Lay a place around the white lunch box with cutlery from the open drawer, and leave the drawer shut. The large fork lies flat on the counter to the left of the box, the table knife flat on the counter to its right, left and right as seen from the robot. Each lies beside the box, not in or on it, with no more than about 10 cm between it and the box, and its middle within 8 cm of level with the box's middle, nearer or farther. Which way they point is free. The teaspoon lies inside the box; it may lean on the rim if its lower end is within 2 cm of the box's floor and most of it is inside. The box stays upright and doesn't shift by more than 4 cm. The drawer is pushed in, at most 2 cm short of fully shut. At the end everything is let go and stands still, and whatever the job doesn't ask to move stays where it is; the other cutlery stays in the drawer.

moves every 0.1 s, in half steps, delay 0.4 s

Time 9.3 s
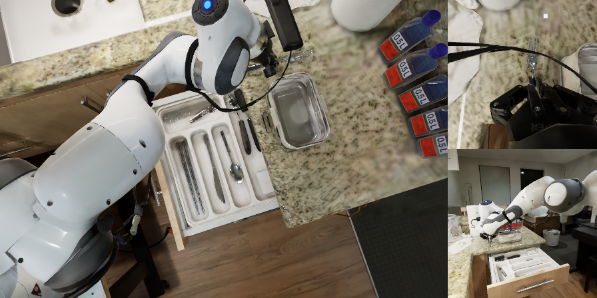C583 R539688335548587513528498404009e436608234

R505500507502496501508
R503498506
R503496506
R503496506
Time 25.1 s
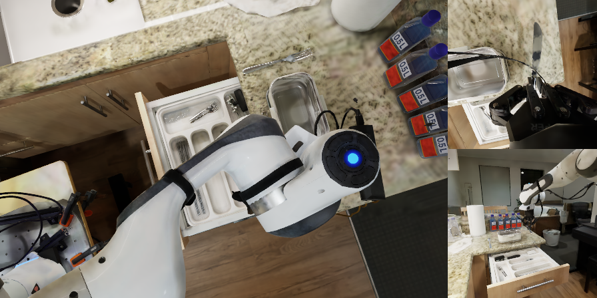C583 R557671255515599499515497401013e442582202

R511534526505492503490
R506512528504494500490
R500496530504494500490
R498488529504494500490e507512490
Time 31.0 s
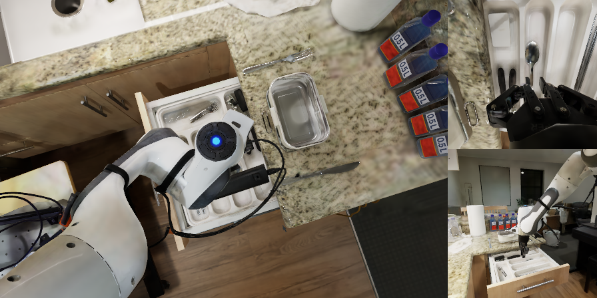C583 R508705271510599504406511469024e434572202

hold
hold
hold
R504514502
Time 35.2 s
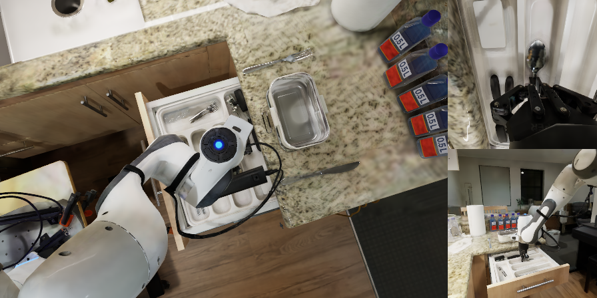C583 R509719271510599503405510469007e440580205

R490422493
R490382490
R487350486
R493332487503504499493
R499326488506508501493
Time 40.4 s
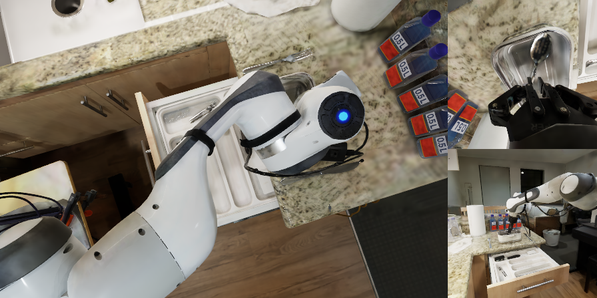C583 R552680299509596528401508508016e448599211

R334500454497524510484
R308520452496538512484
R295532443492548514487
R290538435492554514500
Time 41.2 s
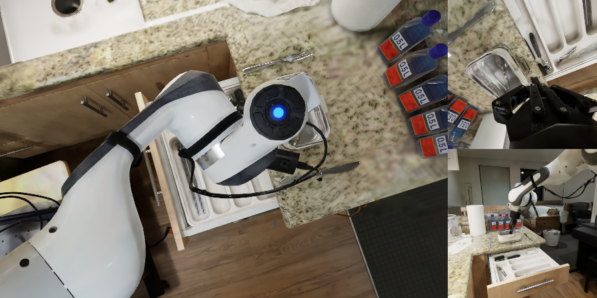C583 R520671291509597521405502531000e429569203

R320540442493558510500
R323540444493558510500
R325538445493558510500
R328538449494558508500
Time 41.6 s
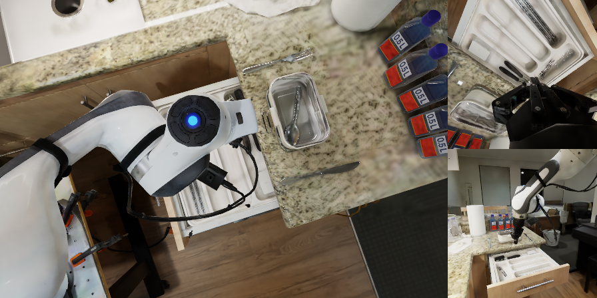C583 R497678282508599514416499554000e416559201

R329538452494558508500
R328538453494558508500
R339556457494550506500
R352572462495542504500
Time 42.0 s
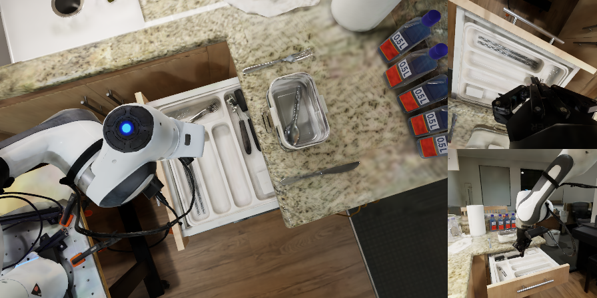C583 R471687274505600506436498577000e403553200

R393592475498528504500
R430606487499516502500
R464604504501506503500
R483602516
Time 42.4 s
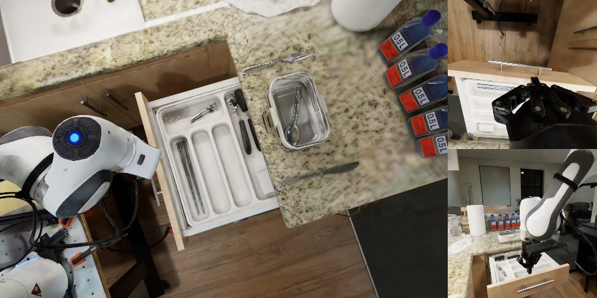C583 R444697265501600500464500593000e395550199

R492584523503500506500e579546560
R498564529e559540554
R501538532
R503520533
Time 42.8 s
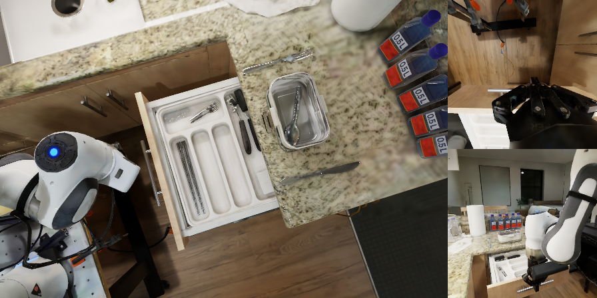C583 R436710260502600499471502596000e399552203

R504510531
R506508528
R504508527
R502508522
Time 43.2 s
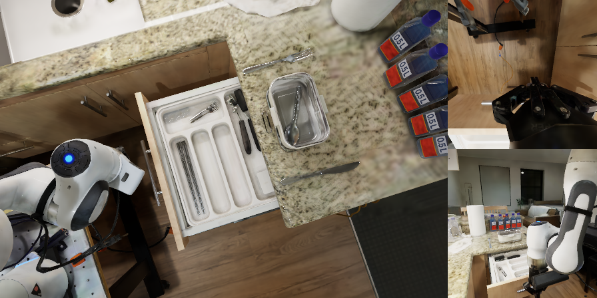C583 R435717260500600499472501596000e406556207

R500508513
R499506506
hold
hold
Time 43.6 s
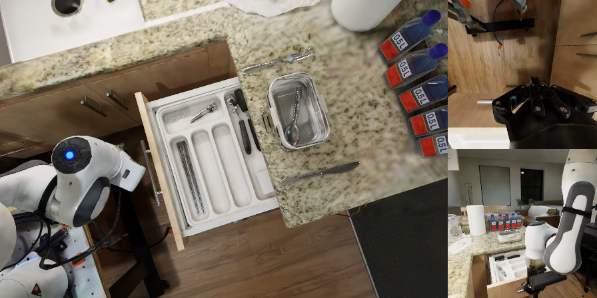C583 R435717263500600500471500596000e407557208

hold
R501496498
R501496498
R501496498
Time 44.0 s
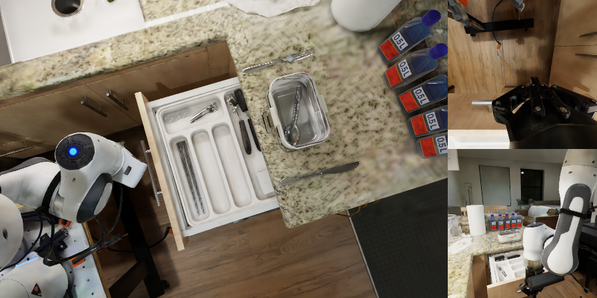C583 R435718264500600500470500595000e408558210

R501496498
R501496498
R501496498
R501496498
R501496498
R501496498
R501496498
R501496498
R499496497
hold
R497500496
R497500496
R496500495
R504500497
R512500499
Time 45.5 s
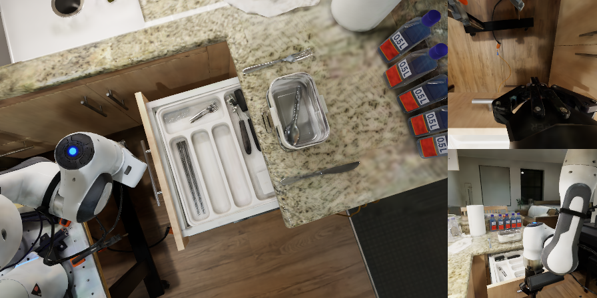C583 R436718264500600500470500595000e408558209

R520500504
R528500508
R535500512
R537502515
R539504516
R539508516500496500500
R548512521503496495500
R555514525505496491500
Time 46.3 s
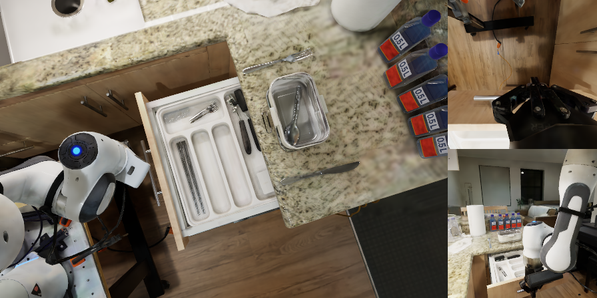C583 R439717264501600500472500596000e408558209

R576518532506496485500
R598516541509498480500
R628516550511500474500
R647516556513500471500
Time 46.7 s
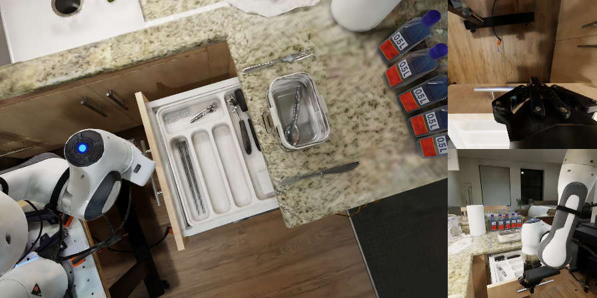C583 R443716265503600500471501596000e409558209

R665514561513500466500
R676514565515500463500
R682512567514498460500
R683512568513498459500
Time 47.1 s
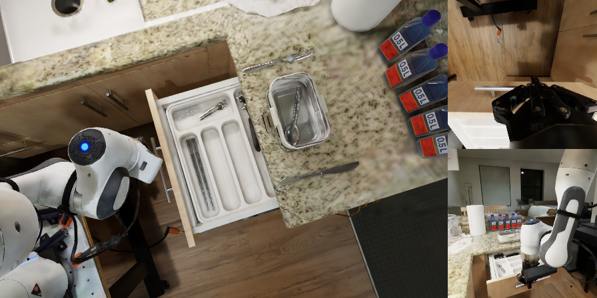C583 R455716269513599503470501595000e410560213

R681514569514496457500
R680514571512496456500
R677514572512494456500
R674514570509492457500
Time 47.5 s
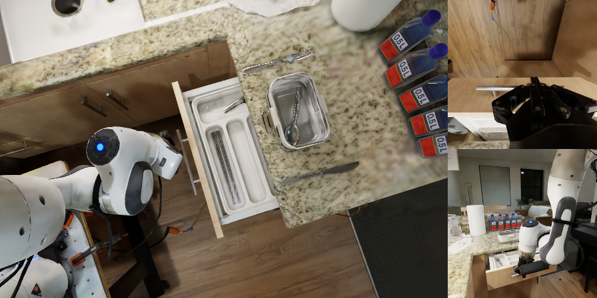C583 R473716274528596508472500596000e411566222

R663512569508492459500
R651512565509492462500
R634510558506492467500
R626504558505490473500
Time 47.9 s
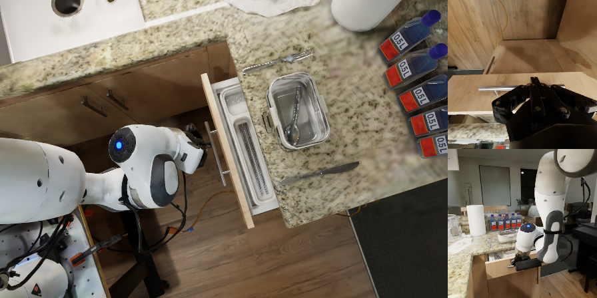C583 R494716280544589513474499596000e408577237

R612496553504490480500e538572518
R601490549504490484500
R592488545504490488500
R580488541503490490500
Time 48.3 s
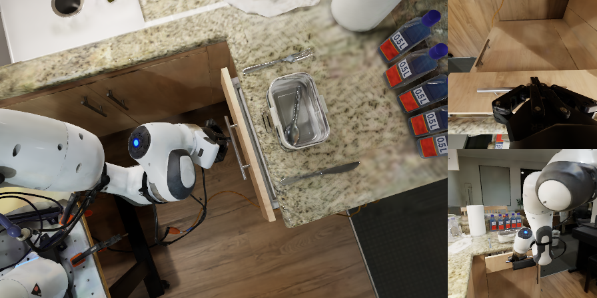C583 R511719285556581515474500597000e407592248

R565494535499492493500
R548502528498492495500
R500500500500500500500
hold
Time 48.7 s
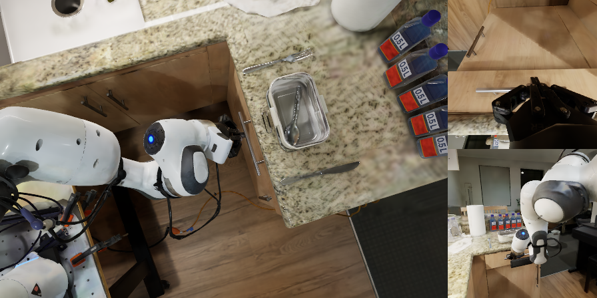C583 R522717289560578517474499596000e411597249

hold
hold
hold
R489496494
